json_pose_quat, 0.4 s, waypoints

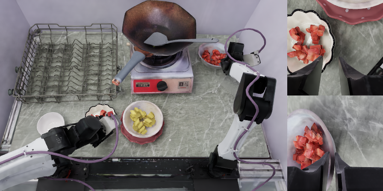R 494 -428 67, 59 -46 -66, -81 -33 -49, 10. L 137 150 79, 53 -48 -70, -79 -57 -20, 29. Camera -179 23 956, 48 -4 -87, -1 -100 4
{"right": {"position": [0.494, -0.428, 0.067], "rotation": [0.009, -0.705, 0.577, -0.411], "gripper": 0.010}, "left": {"position": [0.137, 0.150, 0.079], "rotation": [0.088, 0.802, -0.453, 0.379], "gripper": 0.029}}

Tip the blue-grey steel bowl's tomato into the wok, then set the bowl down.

{"right": {"position": [0.502, -0.430, 0.088], "rotation": [0.023, -0.688, 0.578, -0.437], "gripper": 0.000}}
